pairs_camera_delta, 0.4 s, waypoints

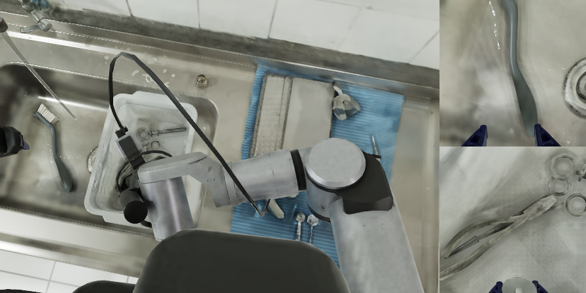R -177 58 854, -36 -13 92, 83 -50 25, 21. L -439 3 802, 5 1 100, 98 -22 -5, 33. Camera 935, 0 -28 -96

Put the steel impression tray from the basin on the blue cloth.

R: position x=+34 y=-46 z=-109 rotation rx=+0.3 ry=-0.3 rz=-0.1 grip=-21 | L: position x=+0 y=+0 z=+0 grip=+1
